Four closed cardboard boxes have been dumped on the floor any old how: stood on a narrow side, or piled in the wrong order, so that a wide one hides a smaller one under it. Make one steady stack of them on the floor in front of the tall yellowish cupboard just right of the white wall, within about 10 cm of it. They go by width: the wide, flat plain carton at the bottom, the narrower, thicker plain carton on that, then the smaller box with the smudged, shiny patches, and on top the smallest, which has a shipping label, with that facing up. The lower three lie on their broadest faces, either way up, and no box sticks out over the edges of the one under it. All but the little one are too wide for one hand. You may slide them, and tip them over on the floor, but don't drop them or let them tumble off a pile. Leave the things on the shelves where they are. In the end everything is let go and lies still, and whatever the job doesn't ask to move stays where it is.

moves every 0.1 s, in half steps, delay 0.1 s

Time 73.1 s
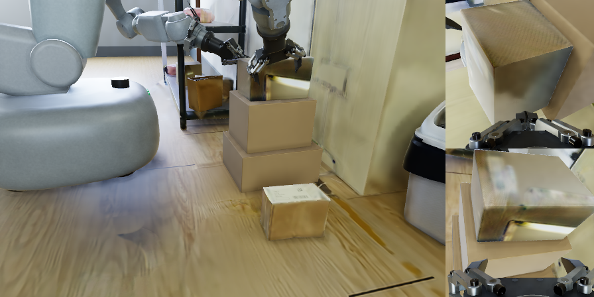C524 R536544452523572565595468502098e449433383 L530542505587536466478589539000e403515598

R466500450503534497500e383552434 L475492516
R466504462504526501500 L479496511
R467510469508526502500 L477492510501502496500
R474506456504534499500 L471490515
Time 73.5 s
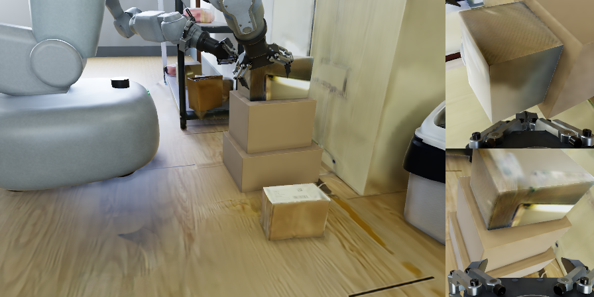C524 R531544444535572560593467485098e431442374 L526541507587534466480590540000e399514601

R468516448508540502500 L461494521503500497500
R470516455512540501500 L458490518503500495500
R482520458512540501500 L454492517e455500521
R482530460513540505500e438536500 L456492517501502496500e452500518
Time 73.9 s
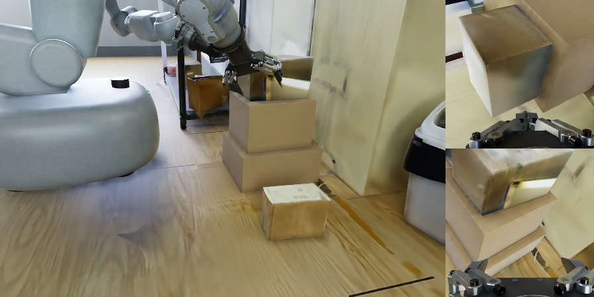C524 R526548434550570551585470458098e412454370 L518541512588534467482589542000e393513606

R486538465514538508500e460522502 L459486520
R490542466514536508500 L462484525
R493552471516536510500 L462482525501500498500
R497554472516536510500 L460482525
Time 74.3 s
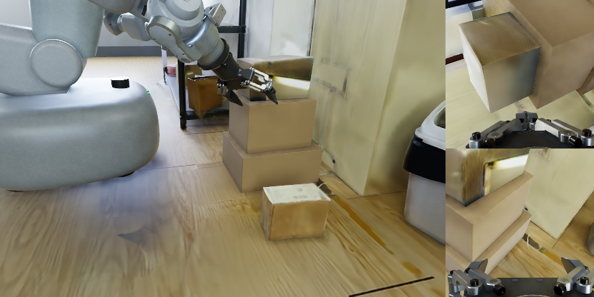C524 R525555428559567544572480434098e405460370 L509540516588533466483589543000e385512611

R497558470516536510500 L460484525501502498500
R497560470516536510500 L461484523e455486521
R498566467513536512500 L463484523500502500500e456486519
R499570463512536511500 L461484523498502501500
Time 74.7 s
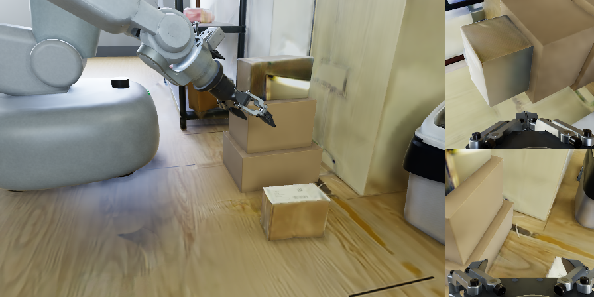C524 R526566422565567536554492416098e403467372 L501539521587534465483589543000e378508616

R498548475506522508500 L479486515
R496548474504518507500 L483490510
R505554464502524509500e492552521 L479490511498502501500
R502564461501526511500e492556523 L478492515
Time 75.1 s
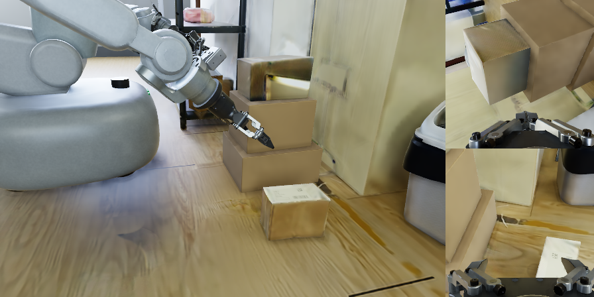C524 R527575416567569527540497408098e402476375 L496538523587535464482589542000e373505619

R503562464502522509500 L482490512498502501500
R503558464500520508500 L486492507
R503554466498518508500 L490492508498502501500e482494504
R500544475500516508500 L491494504
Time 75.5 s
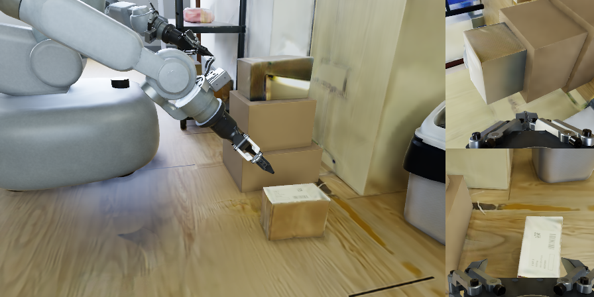C524 R529586410566573518527498404098e402484379 L493537525585536462481589541000e370503622

R499536479500512506500 L494494507
R500528484499510504500 L493494504498500499500
R500524484499508504500 L492492506
R499520489499506504500 L494494507498500501500
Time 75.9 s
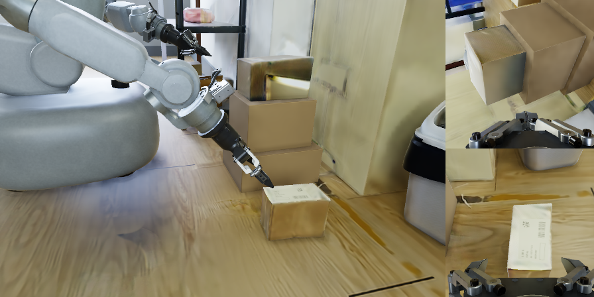C524 R530591406565575513521499402098e403488381 L491537526585536462480589540000e367502622

R499518489499506502500 L495494505
R498516491501506502500 L495494505498502499500
R499516489501506504500 L495494503
R501514490 L497494505
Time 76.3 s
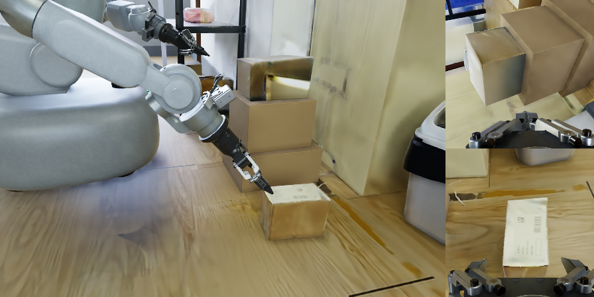C524 R530594405564576511517499402098e404490383 L490537527584536461480590539000e366501623

R500512492 L497494503
R497510495 L498494501
R499504498 L499494502
R498502499 L502494501
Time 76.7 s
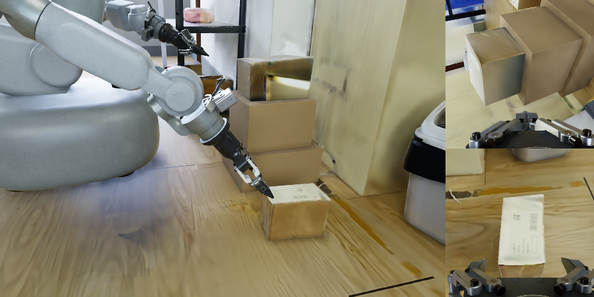C524 R530595404564576510517499401098e404491383 L490537527584536460480590539000e366500624

L501494502
L501494502
L501496502
hold
hold
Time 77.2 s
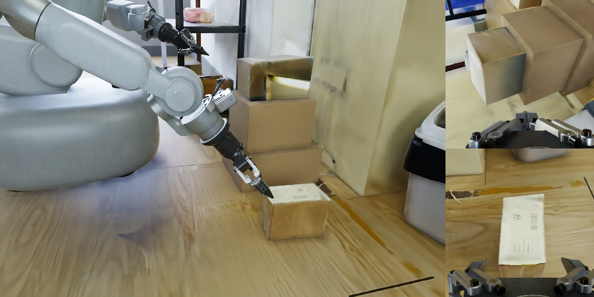C524 R530595404564576510517499401098e405492384 L490537527585536461480590539000e366500624

hold
R512516503500502500500
R526530505
R533544509
R531548506
R520534503
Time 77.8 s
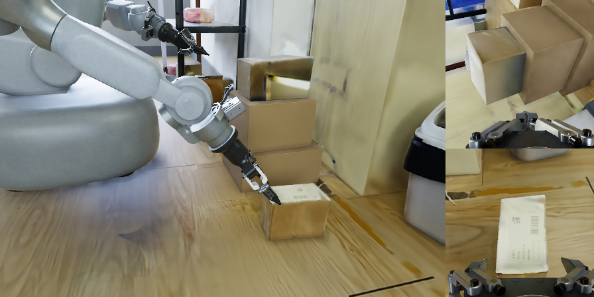C524 R536602405564576510516499401098e410497387 L490537527585536461480590539000e366500624

R516528502
R520526503
R521526506
R514524504
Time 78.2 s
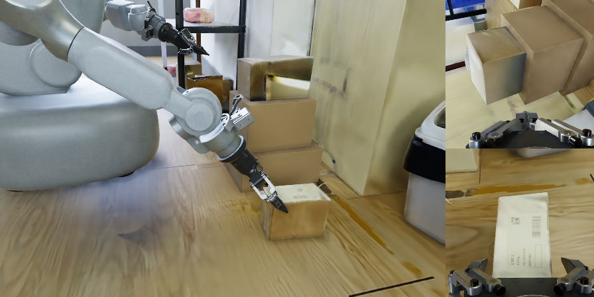C524 R540607405564576510516499401098e414501391 L490537527585536461480590539000e366500624

R512518501
R510514503
R512512503
R510512503
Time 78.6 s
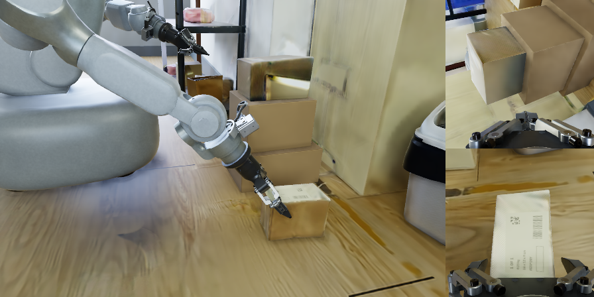C524 R542610406564576510516499401098e417503394 L490537527585536461480590539000e366500624

R510512503
R508510502
R505506503
hold
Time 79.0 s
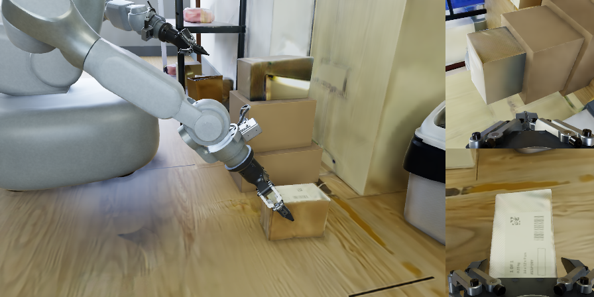C524 R543612406564576510516499401098e419504395 L490537527585536461480590539000e366500624

hold
hold
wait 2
R502500501500500500460
R500500500500500500460
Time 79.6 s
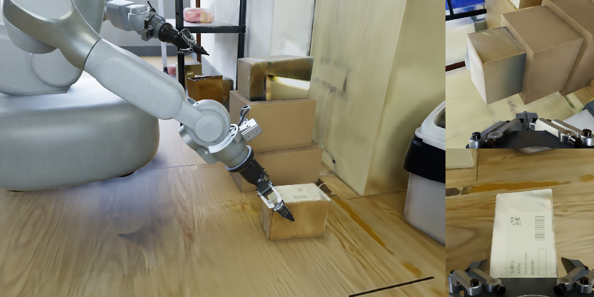C524 R544612406564576510516499401089e419504396 L490537527585536461480590539000e366500624

R500500500500500500460
R498500499498500499460
R498500499498500499460
R498500499500500500460
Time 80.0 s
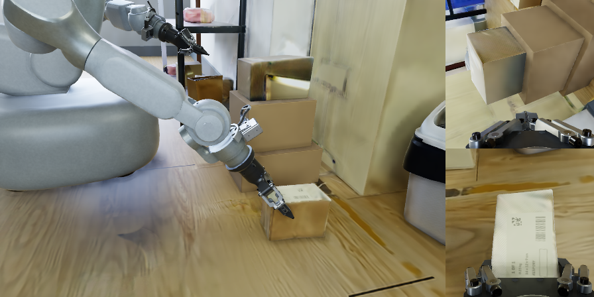C524 R544612406564576509516499401071e419504396 L490537527585536461480590539000e366500624

R498502499500500500460
R500488500
R501472498
R504452499
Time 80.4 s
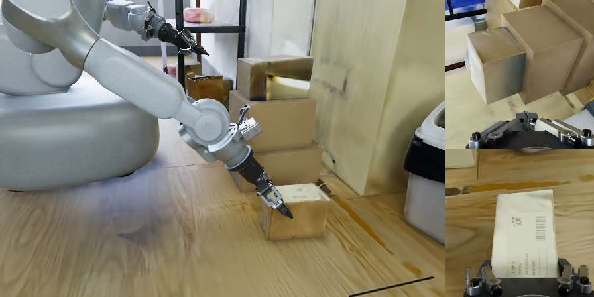C524 R542611406563577509516499401071e418503394 L490537527585536461480590539000e366500624

R511436499
R513438499
R511448499
R509468498
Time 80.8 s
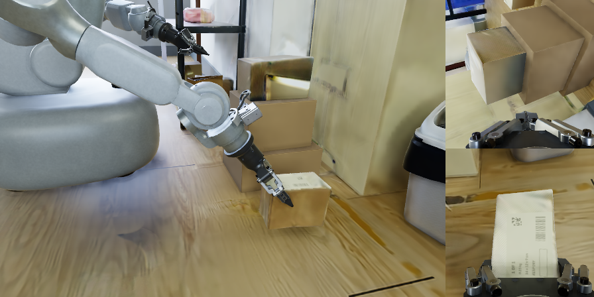C524 R543601406563577509516499401071e416500391 L490537527585536461480590539000e366500624

R508482500
R506492500
R504492499
R504492499
R506492500
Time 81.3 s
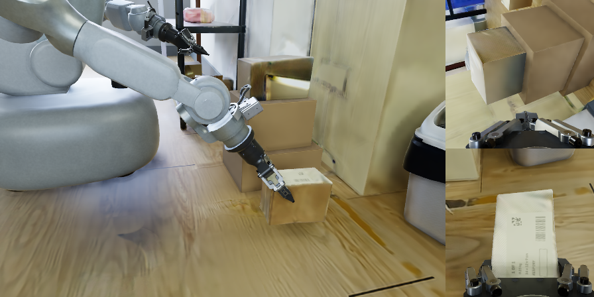C524 R543600406564577509516499401071e415499390 L490537527585536461480590539000e366500624

R506494500
R504496499
R504496499
hold
hold
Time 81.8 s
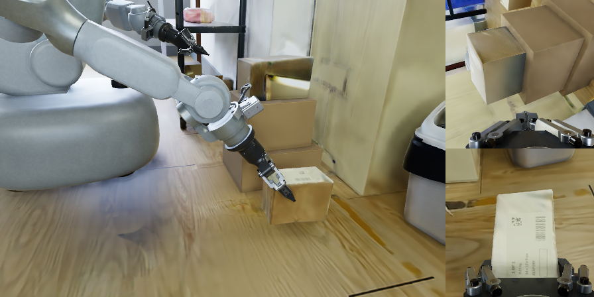C524 R543599406564576509516499401071e415499389 L490537527585536461480590539000e366500624

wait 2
R495480503
R490458506502502499490
R482422512504500493490
R477396517504500491490
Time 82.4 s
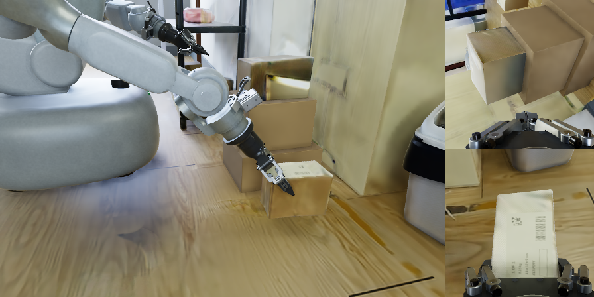C524 R541592407565575510514500401071e411495386 L490537527585536461480590539000e366500624

R476382519504498491490
R482376522503498488490e460426454
R480380520503500488490e464422457
R477382523503498490490
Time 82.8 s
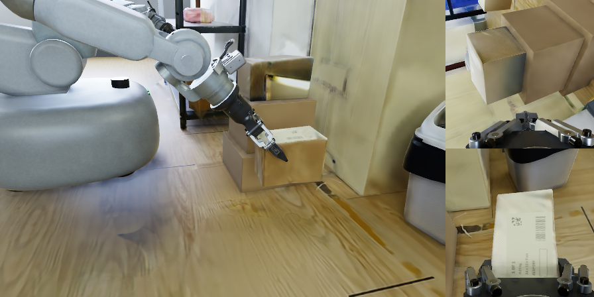C524 R536570410570571511513503401071e401484379 L490537527585536461480590539000e366500624

R479382524503496490490
R483382526504498491490
R485386533504498491490e464458488
R484390539504496491490e470456488
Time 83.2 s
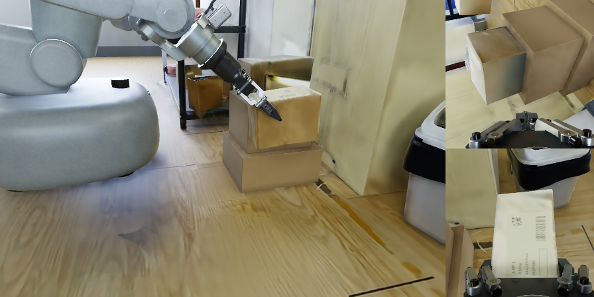C524 R532548414574566514514505401071e394475375 L490537527585536461480590539000e366500624

R488396546503492490490
R493398552501492490490
R492406560502492492490e496470491
R493408566502490494490e510460486
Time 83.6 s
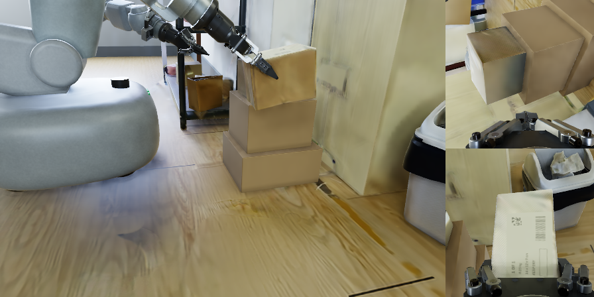C524 R530528424576562519519506402071e391470374 L490537527585536461480590539000e366500624

R501410575500486494490
R503412582500484494490
R504418586500484494490e543462486
R506418588498484493490e554450483
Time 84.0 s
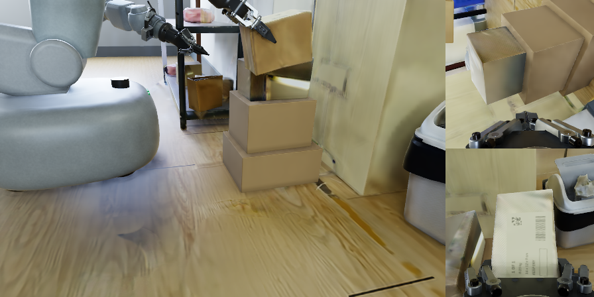C524 R530511440576559526528506404071e396464372 L490537527585536461480590539000e366500624

R507428593497484497490
R507436593497484497490
R508460587494490500490
R510486579491494504490e603434502
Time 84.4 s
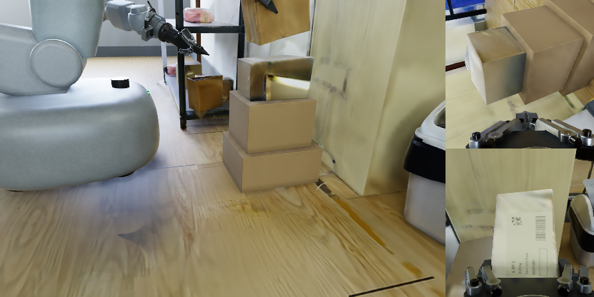C524 R531499456575559531535504406071e410455370 L490537527585536461480590539000e366500624

R507498566491494504490
R508512562490498508490
R512526563489504510490
R511534569487502511490
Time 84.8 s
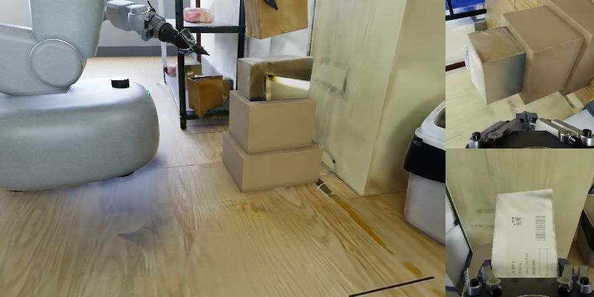C524 R533501469572564527534501406071e429443374 L490537527585536461480590539000e366500624

R510540565487502511490
R514538557487502511490
R512536549489502510490
R510524534493502504490
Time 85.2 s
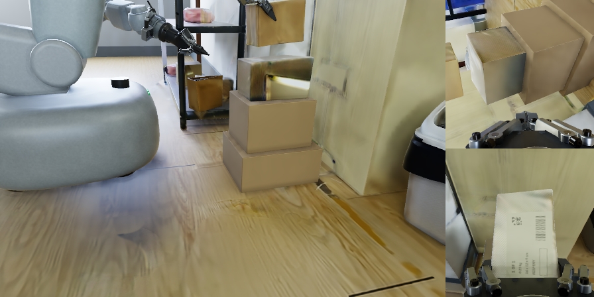C524 R535508480567572520532496405071e449432382 L490537527585536461480590539000e366500624

R506526518
R505528505
R502528501498500501490
R502524501
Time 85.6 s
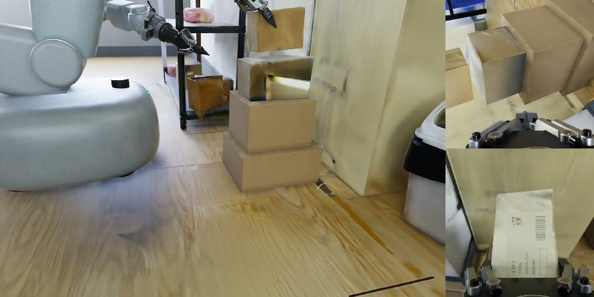C524 R536513483566572519532495405071e456429387 L490537527585536461480590539000e366500624

R502520501
R503514497
R503514497
R503516497
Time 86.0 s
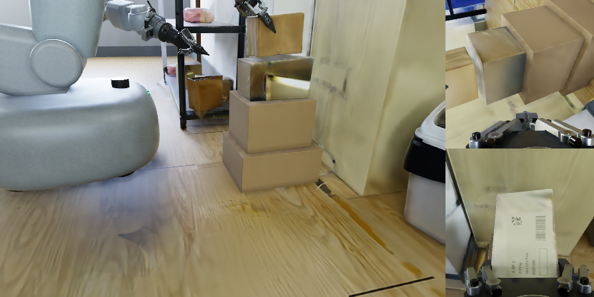C524 R536515484566572518532495405071e457429389 L490537527585536461480590539000e366500624

R501520496
R501516496
R501510496
R501506498
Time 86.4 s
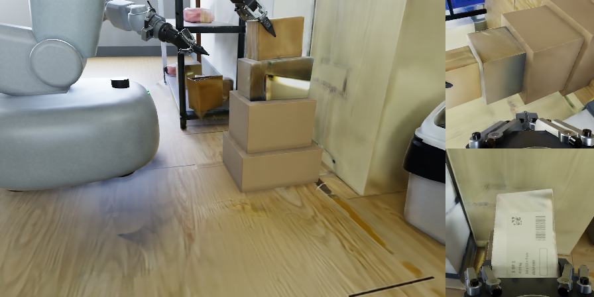C524 R536517484566573518532495405071e458430389 L490537527585536461480590539000e366500624

R501504498
R501504496
R501504496
R501504496
R501504496
R501504496
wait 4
R500500500499500502526
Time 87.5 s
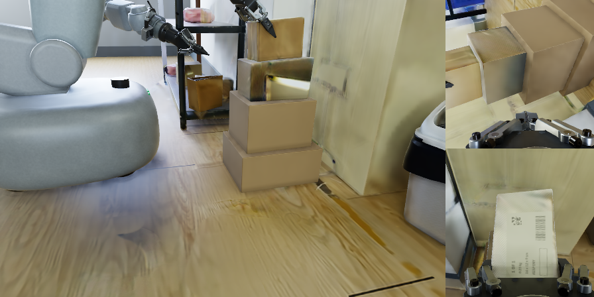C524 R536518483566573518532495405071e458430389 L490537527585536461480590539000e366500624

R500500500499500502526
R500500500500500500523
R499498504500500500508
R497498503
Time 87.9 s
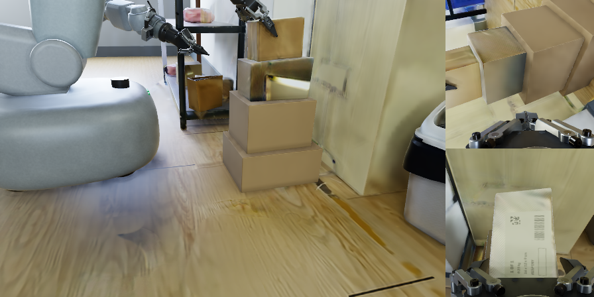C524 R536518483566573518531494405096e458430389 L490537527585536461480590539000e366500624

R497498503
hold
hold
R490488499
R481478495
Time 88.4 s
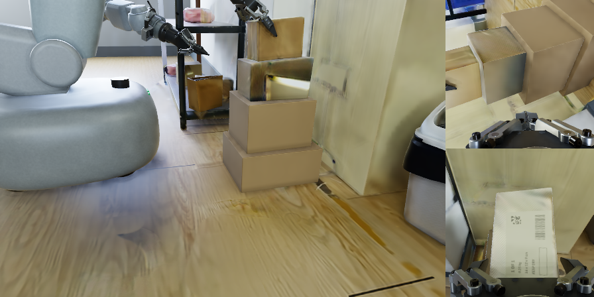C524 R535517483566573518532494405096e457430388 L490537527585536461480590539000e366500624

R463458490
R452446485
R444444485
R440450484
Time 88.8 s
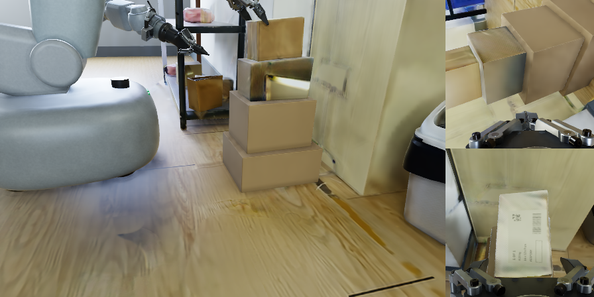C524 R527508480566573517532494405096e450431383 L490537527585536461480590539000e366500624

R440472484
R449488489
R457500489
R467500491
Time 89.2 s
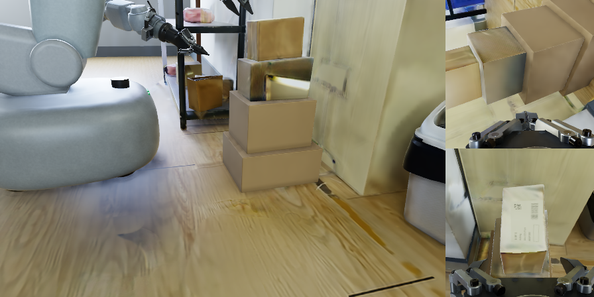C524 R517504478566573518532495405096e442434378 L490537527585536461480590539000e366500624

R473500491
R485500494
R489500495
R489500495
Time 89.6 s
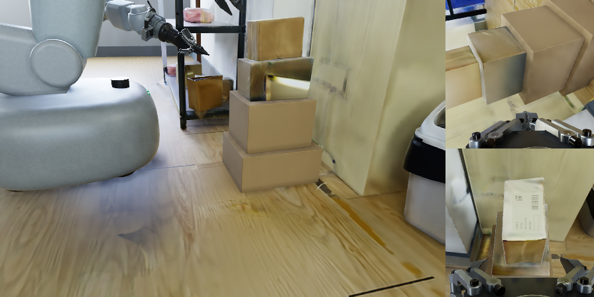C524 R513504477566573518532495405096e439436376 L490537527585536461480590539000e366500624

R485500494
R485502494
R485502494
R487500495
